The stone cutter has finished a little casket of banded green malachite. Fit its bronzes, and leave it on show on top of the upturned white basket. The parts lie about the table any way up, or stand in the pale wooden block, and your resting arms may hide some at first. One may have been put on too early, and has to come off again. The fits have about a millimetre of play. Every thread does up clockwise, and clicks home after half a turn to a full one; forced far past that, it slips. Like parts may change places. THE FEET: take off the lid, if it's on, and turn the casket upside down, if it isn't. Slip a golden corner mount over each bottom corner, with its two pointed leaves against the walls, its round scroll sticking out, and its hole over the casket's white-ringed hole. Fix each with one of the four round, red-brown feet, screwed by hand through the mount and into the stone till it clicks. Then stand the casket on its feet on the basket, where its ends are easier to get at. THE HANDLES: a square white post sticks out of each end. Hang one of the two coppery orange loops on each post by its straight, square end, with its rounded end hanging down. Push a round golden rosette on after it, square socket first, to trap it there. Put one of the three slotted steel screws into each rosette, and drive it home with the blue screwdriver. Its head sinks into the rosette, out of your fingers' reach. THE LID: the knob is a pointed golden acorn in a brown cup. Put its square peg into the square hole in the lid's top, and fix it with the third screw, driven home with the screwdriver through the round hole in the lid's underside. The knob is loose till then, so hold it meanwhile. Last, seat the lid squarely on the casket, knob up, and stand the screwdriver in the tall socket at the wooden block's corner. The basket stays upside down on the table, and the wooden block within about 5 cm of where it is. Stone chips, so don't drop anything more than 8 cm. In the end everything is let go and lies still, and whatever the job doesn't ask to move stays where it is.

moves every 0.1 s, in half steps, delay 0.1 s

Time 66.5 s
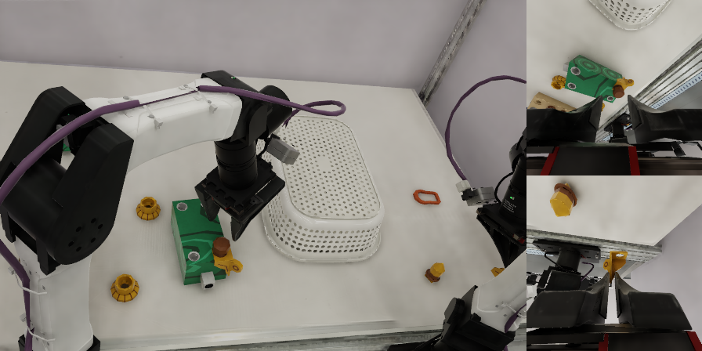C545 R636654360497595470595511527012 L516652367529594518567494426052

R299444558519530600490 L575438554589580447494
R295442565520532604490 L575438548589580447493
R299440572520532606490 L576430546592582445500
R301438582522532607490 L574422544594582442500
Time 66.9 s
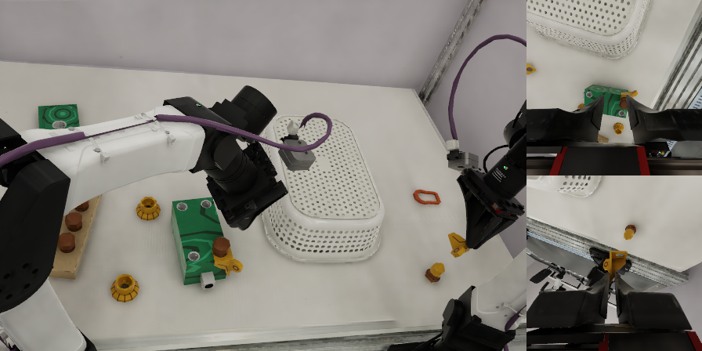C545 R615647367462591482588542523012 L522649369553579531540509409045

R304436591525532609490 L570414543596582440500
R308440604529532610490 L565410538596580440495
R313444610531530612490 L564406530598582440495
R324452588526522605490 L559406521600582441495
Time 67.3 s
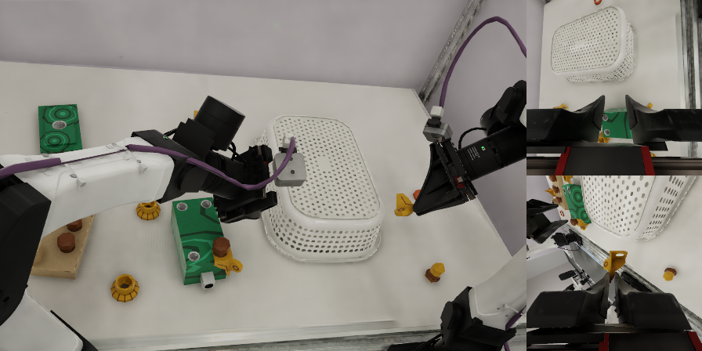C545 R589640378426567498565573520012 L528646374579553531513534407041

R336448567525514599490 L552410514600582443500
R378464532519506574490 L545424509597580446500
R411484502510500554490 L538434504595580450500
R440488493504496537490 L534446503588572453495
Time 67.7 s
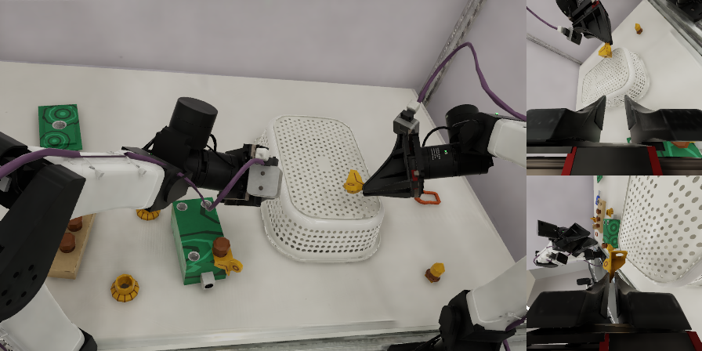C545 R569640384408539510540589520012 L534640379596523515497565424038

R464486496504496527490 L530454503582568456495
R482476509507496521490 L536464506564550465495
R490480502507494517490 L543464511551536474500
R491486493506492515490 L550460504537520482500
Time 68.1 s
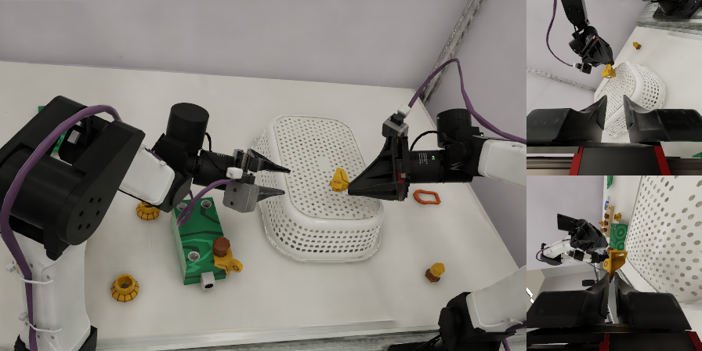C545 R564640385406532512534592519012 L539642382600506493491582444033

R491488491506492515490 L555466498524510488500
R493490491504492513490 L549474483515508492500
R495492493505494509490 L541482482509508495500
R496492497505496505490 L521484493507504495500
